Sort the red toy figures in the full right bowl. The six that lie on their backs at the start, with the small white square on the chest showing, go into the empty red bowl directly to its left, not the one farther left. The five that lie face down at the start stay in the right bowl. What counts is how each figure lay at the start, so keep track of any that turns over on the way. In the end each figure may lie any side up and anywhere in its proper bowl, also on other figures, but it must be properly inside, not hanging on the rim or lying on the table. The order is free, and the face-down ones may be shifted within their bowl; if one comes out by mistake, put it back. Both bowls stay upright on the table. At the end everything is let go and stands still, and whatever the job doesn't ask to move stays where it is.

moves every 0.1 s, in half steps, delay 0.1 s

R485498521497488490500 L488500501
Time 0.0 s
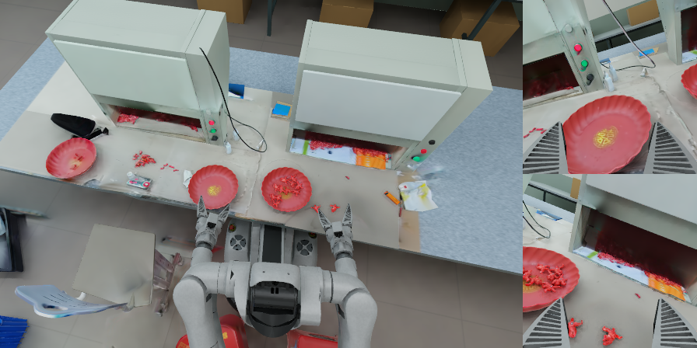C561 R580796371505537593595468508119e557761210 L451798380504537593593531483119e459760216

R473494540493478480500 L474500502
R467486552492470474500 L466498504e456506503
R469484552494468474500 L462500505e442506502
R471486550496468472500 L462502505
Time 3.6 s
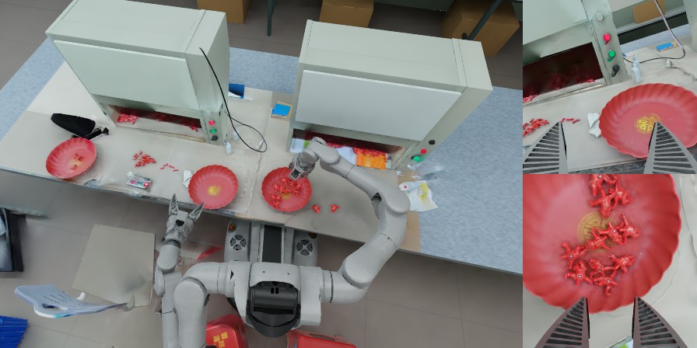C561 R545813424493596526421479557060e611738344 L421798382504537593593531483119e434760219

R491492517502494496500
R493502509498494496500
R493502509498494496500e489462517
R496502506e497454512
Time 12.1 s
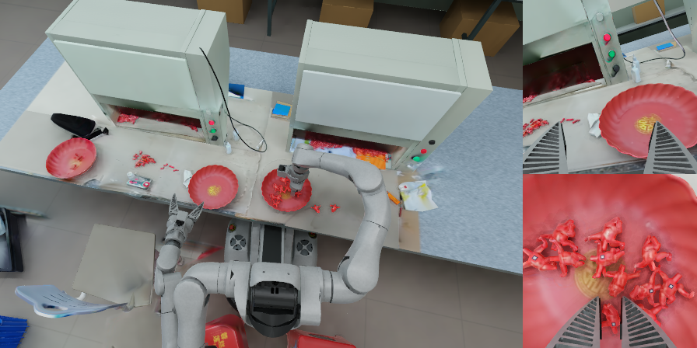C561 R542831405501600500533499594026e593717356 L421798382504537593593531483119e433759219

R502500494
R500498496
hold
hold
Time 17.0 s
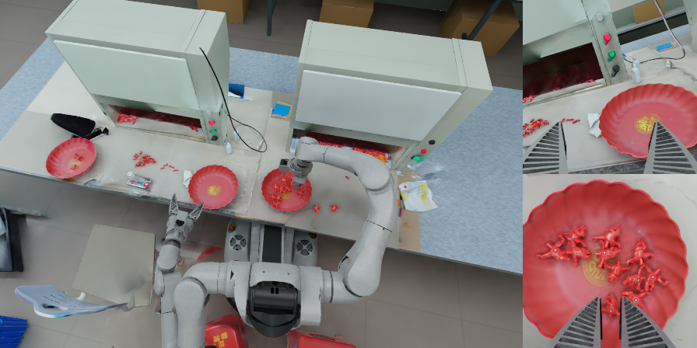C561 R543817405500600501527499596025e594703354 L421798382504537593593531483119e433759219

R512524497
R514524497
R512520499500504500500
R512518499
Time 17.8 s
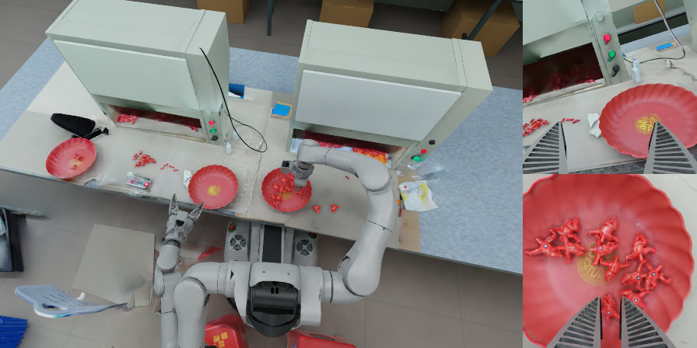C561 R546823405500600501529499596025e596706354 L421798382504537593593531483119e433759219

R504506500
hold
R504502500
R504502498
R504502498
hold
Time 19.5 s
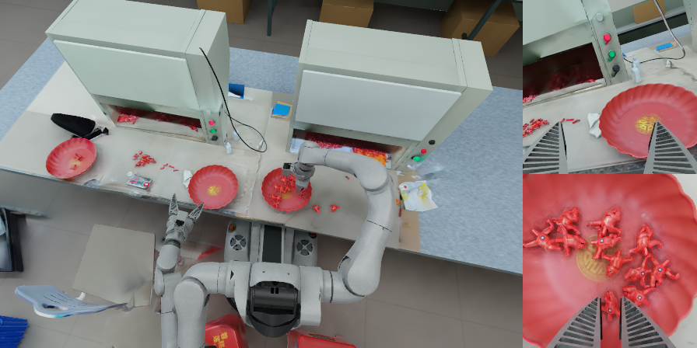C561 R547825404501600500528500596025e595706354 L421798382504537593593531483119e433759219

R500514498
R500514500
R500516500
R500516498
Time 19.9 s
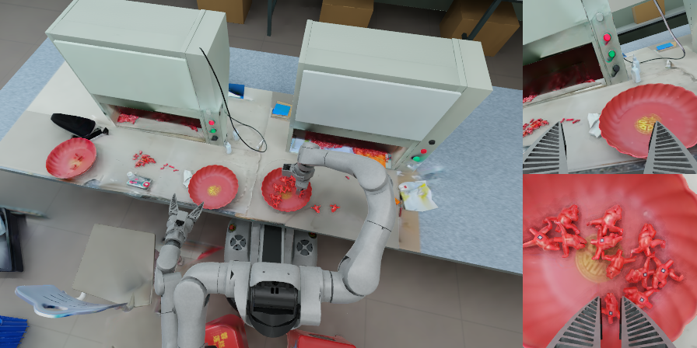C561 R547827404501600500528500596025e595708354 L421798382504537593593531483119e433759219

R500516498
R500516498
R500514498
R500510498
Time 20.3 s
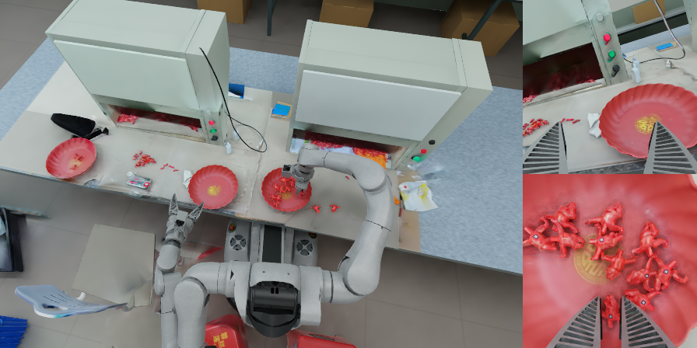C561 R547830404501600500528500596025e595709354 L421798382504537593593531483119e433759219

R500506498
R500504500
R500504498
R500504498
hold
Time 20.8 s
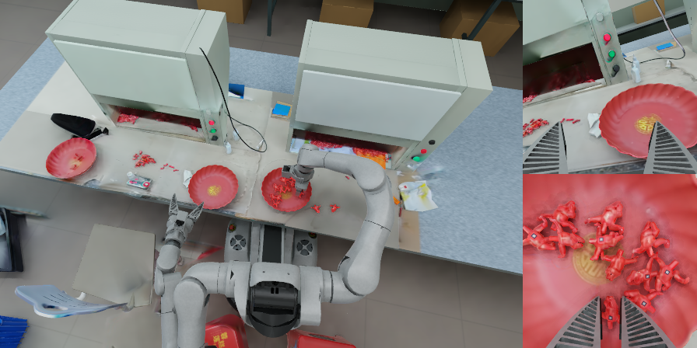C561 R547830404501600500528500596025e595710354 L421798382504537593593531483119e433759219

hold
hold
hold
R500500500500498500475
R500500500500498500475
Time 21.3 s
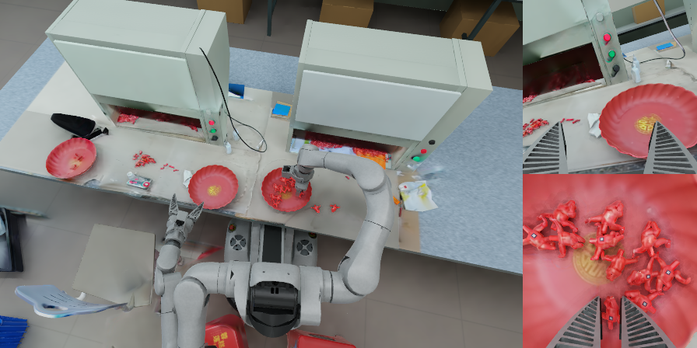C561 R547831404502600500528500596021e595710354 L421798382504537593593531483119e433759219

R498498498498500500483
R498498498498500500483
R500486500500500500483
R502474502
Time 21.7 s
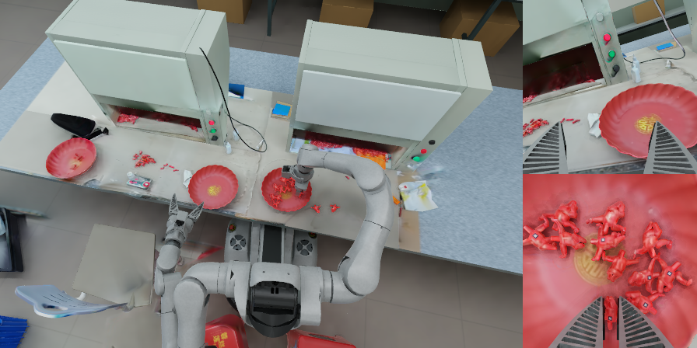C561 R547830404501600499527500596017e595709354 L421798382504537593593531483119e433759219

R502432502
R500398502
R498424506
R497466508
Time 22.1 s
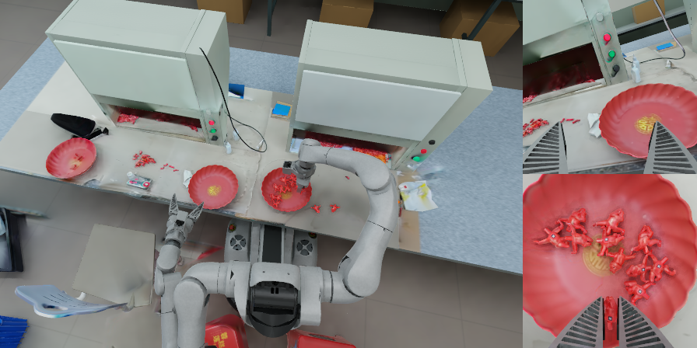C561 R547817404502600499527500596017e596702353 L421798382504537593593531483119e433759219

R498492500
R498494500
R498496500
R498496500
R498496500
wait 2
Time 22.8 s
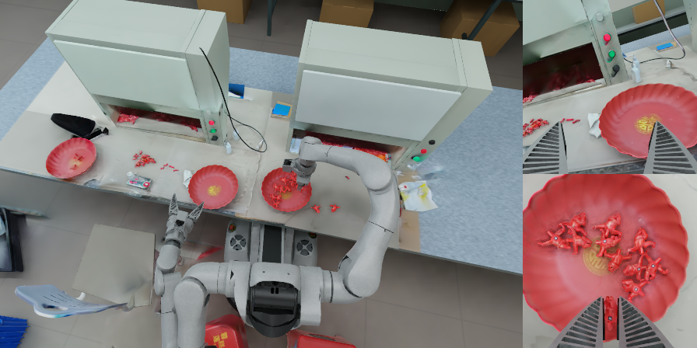C561 R547816404502600499527500596017e596700352 L421798382504537593593531483119e433759219

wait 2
R496474500502496502507
R492448501502492502500
R478434503504488502500
R468434504506486504500
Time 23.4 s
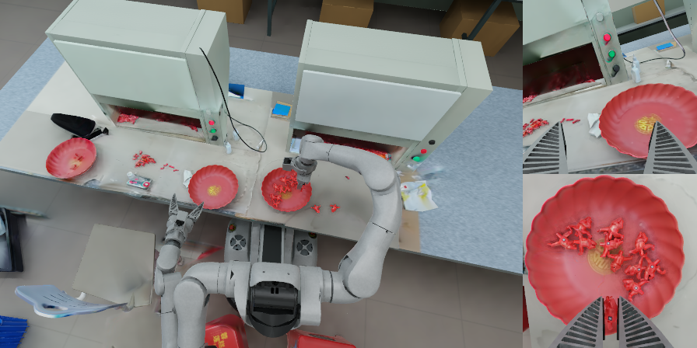C561 R545808403500600500523500597017e596696351 L421798382504537593593531483119e433759219

R452446503506482504500
R442458502506482502500
R434472498506482502500e477498510
R432480497506480502500e477506512
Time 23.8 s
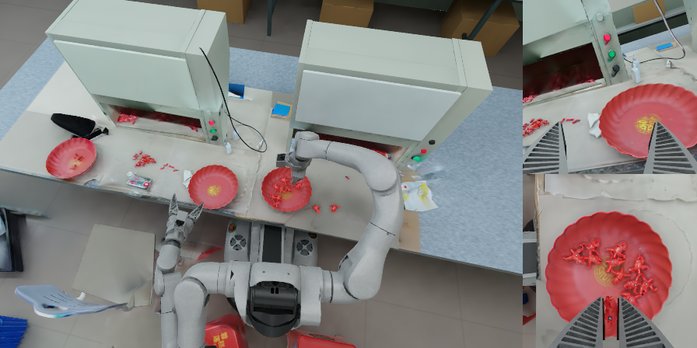C561 R536799404498600504514497599017e593691350 L421798382504537593593531483119e433759219

R435498490504482502500
R429502491504480502500
R427506493506478502500
R425508495506478504500
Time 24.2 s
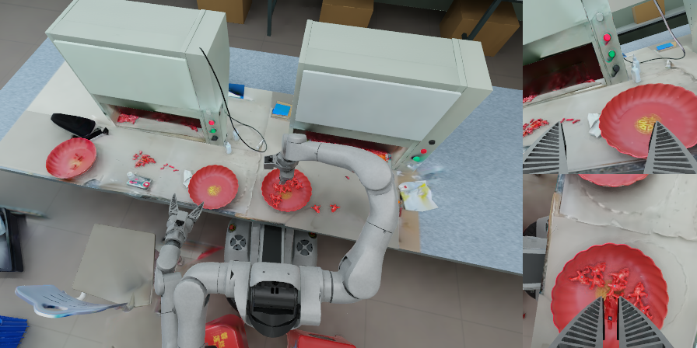C561 R522797403495600507501493600017e588691352 L421798382504537593593531483119e433759219

R425512495506480504500
R425512493508478501500
R425514495508478501500
R425516493508478501500e465530514
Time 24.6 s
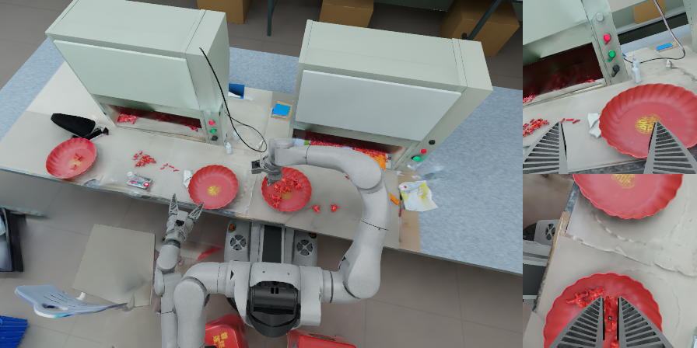C561 R508798402492599511487488598017e581693355 L421798382504537593593531483119e433759219

R425518495508480501500e463534516
R431526489506480500500
R429524491506480502500
R423522493508480501500
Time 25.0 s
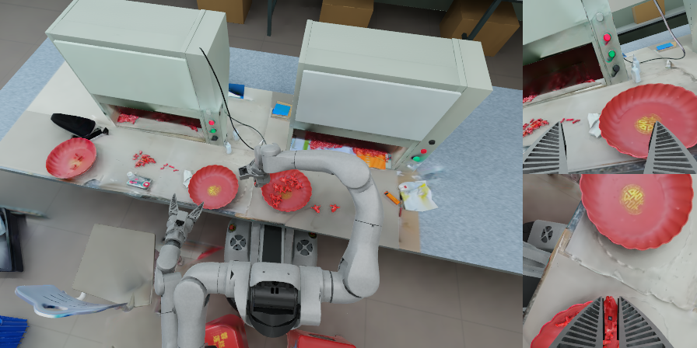C561 R494800401490598515474483595017e573697357 L421798382504537593593531483119e433759219

R425524495508482501500
R425526493506480502500
R425530493506482502500e452540505
R427534493506484500500e450544505
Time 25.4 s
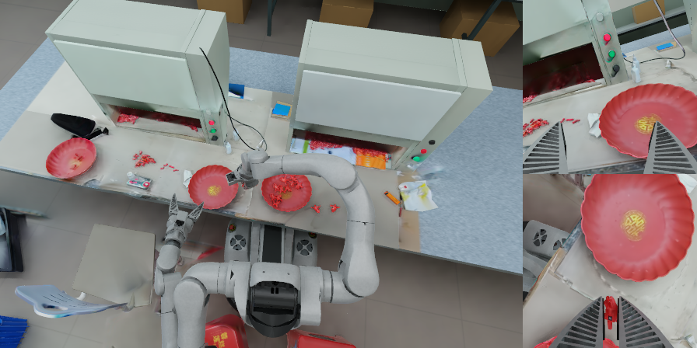C561 R480804401486597519463477590017e564701358 L421798382504537593593531483119e433759219

R433542488504486500500
R433542490504486500500
R435548494504488500500
R440554498504490500500
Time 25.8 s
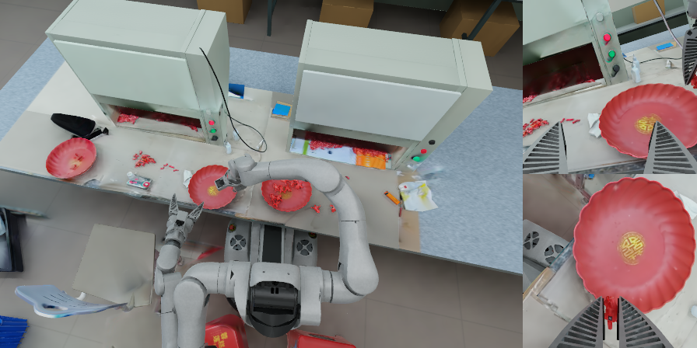C561 R465811400484596522454473585017e554710358 L421798382504537593593531483119e433759219

R452558497502494500500e457564493
R462554499e467564492
R474550494
R484530495
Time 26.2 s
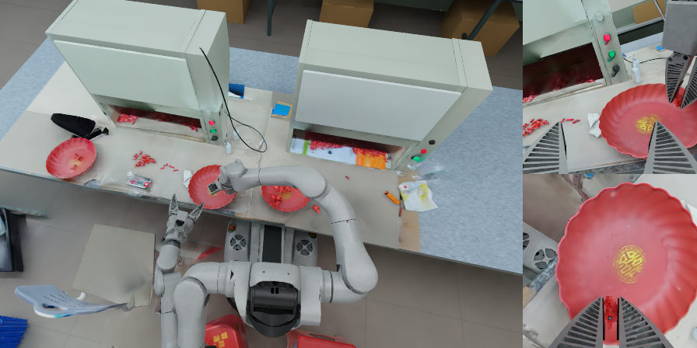C561 R458820401484596523453472583017e547718356 L421798382504537593593531483119e433759219

R490526497
R492528501
R494528500e494536496
R494524500e496536496
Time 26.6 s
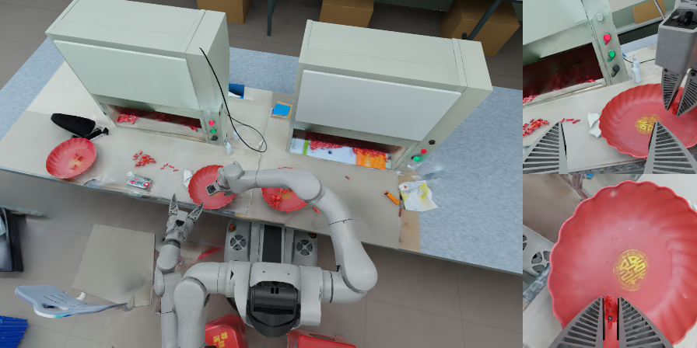C561 R456824402484596523452472583017e544723355 L421798382504537593593531483119e433759219

R496524496
R496518498
R494516498
R496516498
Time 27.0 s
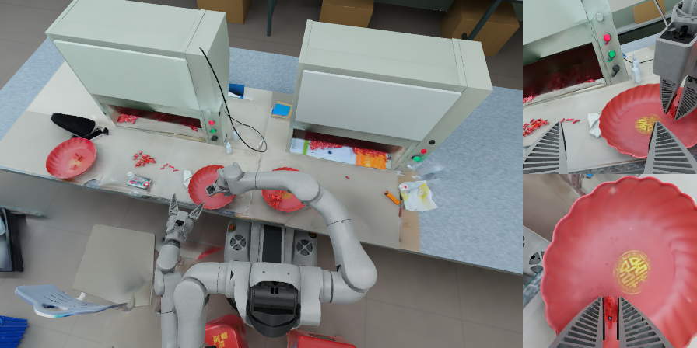C561 R455826402484596523452472583017e544726355 L421798382504537593593531483119e433759219

R498518498
R498514498e500526496
R498510498500498500514e502526496
R502510494498500500514
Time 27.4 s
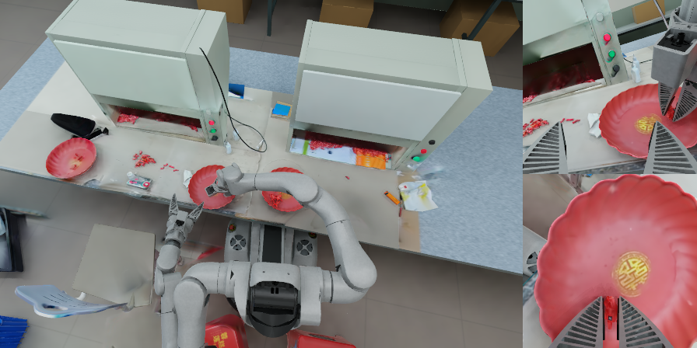C561 R455828403484596523452472583019e543729354 L421798382504537593593531483119e433759219

R502506494498500500510
R500504496
R500504498
hold
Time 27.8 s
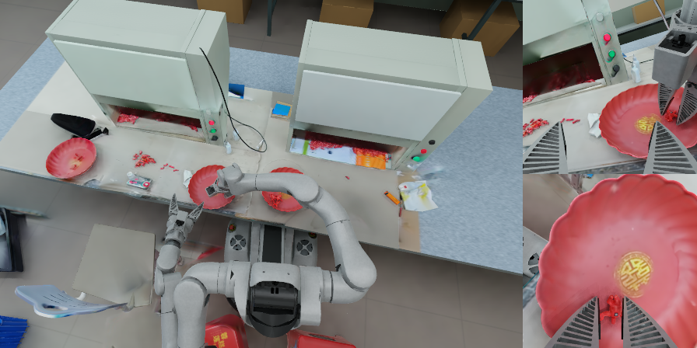C561 R455828402483596522452472583030e544730354 L421798382504537593593531483119e433759219

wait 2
R506480496
R511460491
R524440494500496498500
R536434498500494496500
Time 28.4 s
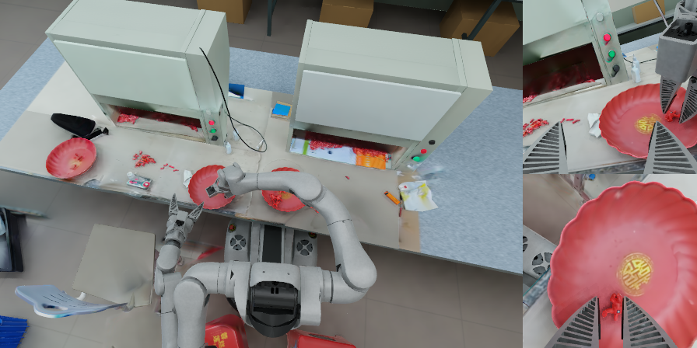C561 R456824400483596521451473583030e546727355 L421798382504537593593531483119e433759219

R548438505502490496500e549458517
R557446506500486494500e555462516
R567462510499484492500
R569468515499482492500
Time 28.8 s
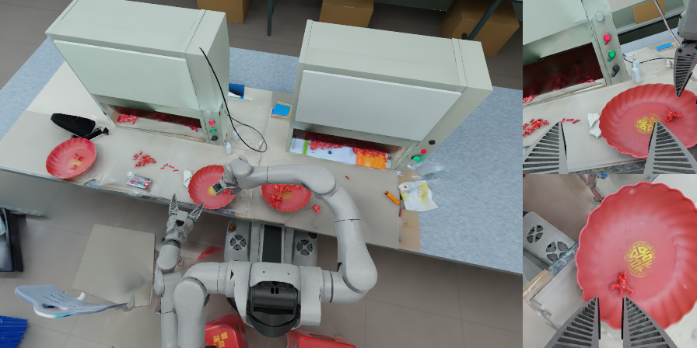C561 R467813400486597519442477578030e556719359 L421798382504537593593531483119e433759219

R573478519499482492500
R574482521499482492500
R575488519497480492496
R573492519497478492500
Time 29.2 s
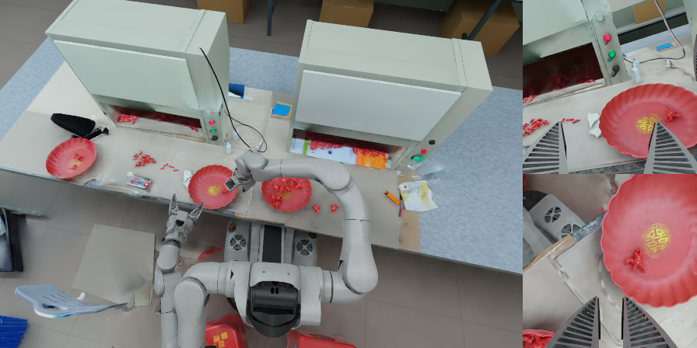C561 R482811402489598515430482569030e567713360 L421798382504537593593531483119e433759219

R574496521497478492491
R573498519497478492493
R574498521497478492500
R574500521496478494500
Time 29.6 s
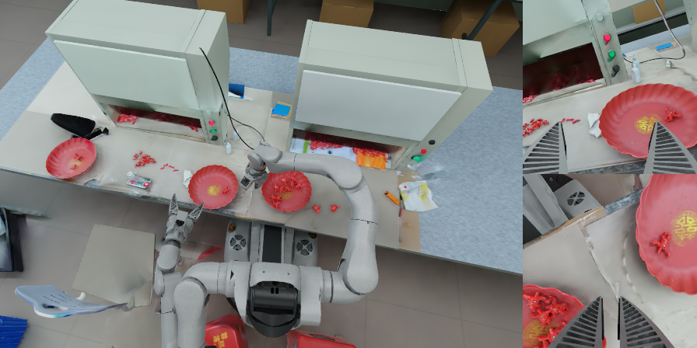C561 R494811405492599511420487559020e575711359 L421798382504537593593531483119e433759219

R574502521496478494500
R576504521496478494500
R573506519496478494500e526488494
R573510517496480494500e520488495
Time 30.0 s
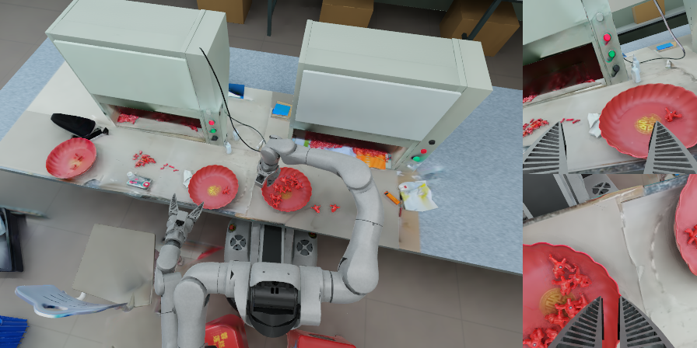C561 R509813408495600507411493545020e583711358 L421798382504537593593531483119e433759219

R565504520498480496500
R568506522498482496500
R569510519496484496500
R571516515496484494500
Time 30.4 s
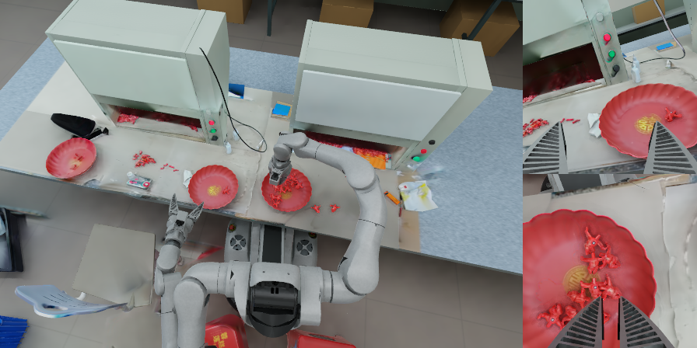C561 R523815412498600504405497532020e587711357 L421798382504537593593531483119e433759219

R545512509498490496500e504494498
R536514506498494498500e504490498
R531506512500492500500
R537508512498492500500
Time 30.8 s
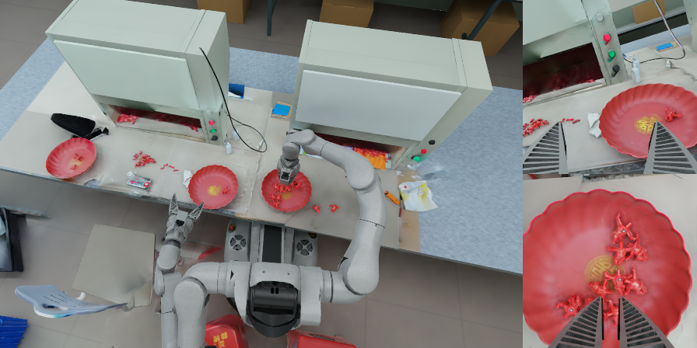C561 R533818413500600501403500525020e588712357 L421798382504537593593531483119e433759219

R525506508
R518514505
R514518503e502494498
R514518503e502492498
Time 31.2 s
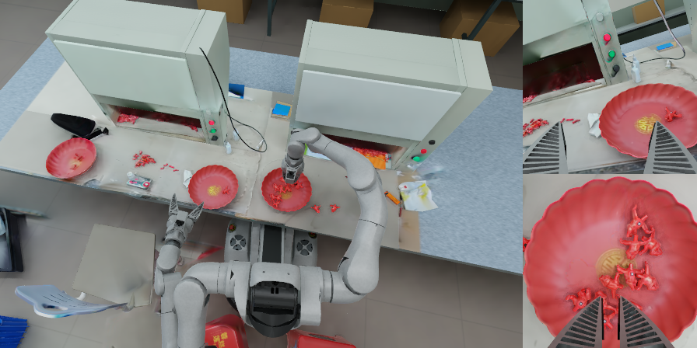C561 R538820414501600500403501522020e589713357 L421798382504537593593531483119e433759219

R504506506
R504504506
R506504506
R508506503
